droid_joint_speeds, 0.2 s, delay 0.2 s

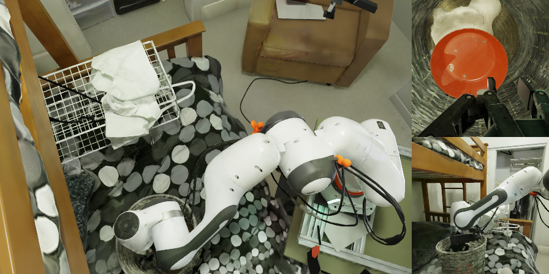R joints 19 45 24 -85 -11 125 43, 541 455 157, -14 10 -99, 3 100 9, 33. Camera 375 421 1291, 13 -34 -93, -94 -35 0

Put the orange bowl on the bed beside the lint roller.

[0.03, 0.18, -0.02, -0.02, 0.01, 0.21, -0.01, 0.62]
